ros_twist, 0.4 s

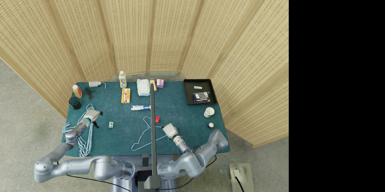R 289 -172 100, 0 27 -96, 90 43 12, 89, tips -15 74 147, -15 153 150, -25 78 87, -35 84 69, -49 88 54. L 339 343 231, -4 -25 -97, 99 -12 -1, 89, tips -13 64 152, -8 140 159, 12 71 98, 28 78 86, 43 81 74. Camera -102 38 1413, 49 -2 -87, 0 -100 2

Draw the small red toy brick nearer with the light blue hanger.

right_twist: {linear: {x: 0.002, y: -0.006, z: 0.001}, angular: {x: -0.01, y: 0.00, z: 0.00}}
right_gripper: {position: 0.094}
right_thumb: {thumb_x: 0.000, thumb_y: 0.000, thumb_z: 0.000}
right_index: {index_x: 0.000, index_y: 0.000, index_z: 0.000}
right_middle: {middle_x: 0.000, middle_y: 0.000, middle_z: 0.000}
right_ring: {ring_x: 0.000, ring_y: 0.000, ring_z: 0.000}
right_little: {little_x: 0.000, little_y: 0.000, little_z: 0.000}
left_twist: {linear: {x: 0.000, y: 0.000, z: 0.000}, angular: {x: 0.00, y: 0.00, z: 0.00}}
left_gripper: {position: 0.094}
left_thumb: {thumb_x: 0.000, thumb_y: 0.000, thumb_z: 0.000}
left_index: {index_x: 0.000, index_y: 0.000, index_z: 0.000}
left_middle: {middle_x: 0.000, middle_y: 0.000, middle_z: 0.000}
left_ring: {ring_x: 0.000, ring_y: 0.000, ring_z: 0.000}
left_little: {little_x: 0.000, little_y: 0.000, little_z: 0.000}
